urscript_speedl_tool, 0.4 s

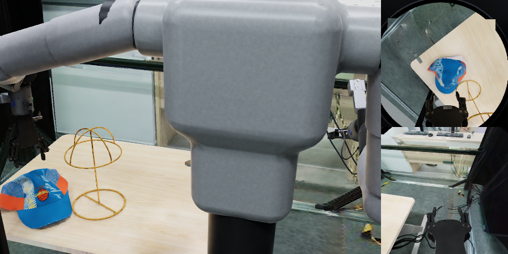R 470 601 1201, 11 57 81, 99 0 -14, 70. L -458 623 1106, 2 99 -13, 77 6 64, 70. Camera 781, 0 43 90, 100 0 0

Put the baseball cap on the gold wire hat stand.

speedl(in_tool([0.000, 0.000, 0.000, 0.00, 0.00, 0.00]), a=5) # right
rq_move(0) # right
speedl(in_tool([0.001, 0.005, 0.110, -0.02, 0.07, 0.03]), a=5) # left
rq_move(0) # left
